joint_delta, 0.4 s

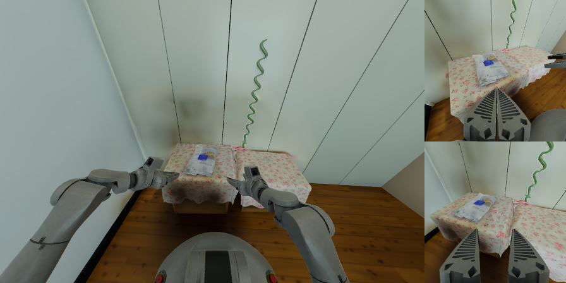R joints -73 -6 -9 -148 -1 -68 5, 494 -118 123, 80 22 -56, 26 -97 0, 92. L joints 68 33 -16 -137 -15 62 -40, 496 212 138, 64 -46 -61, -58 -82 0, 0. Base. Camera 42 25 655, 84 -1 -54, 0 -100 1

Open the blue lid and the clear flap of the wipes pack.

R500500500500500500500499 B518507500
